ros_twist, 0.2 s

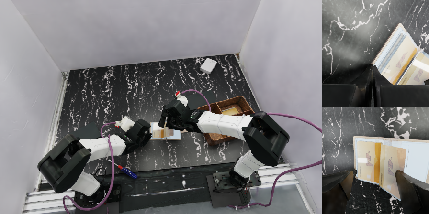R 277 -28 74, 58 32 -75, -5 -90 -42, 68. L 252 69 18, 63 -18 -76, 49 -67 56, 0. Camera -143 26 891, 54 -4 -84, -10 -99 -2

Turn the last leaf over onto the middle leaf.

right_twist: {linear: {x: -0.007, y: 0.006, z: 0.000}, angular: {x: 0.00, y: -0.02, z: 0.03}}
right_gripper: {position: 0.068}
left_twist: {linear: {x: 0.000, y: 0.000, z: 0.000}, angular: {x: 0.00, y: 0.00, z: 0.00}}
left_gripper: {position: 0.000}
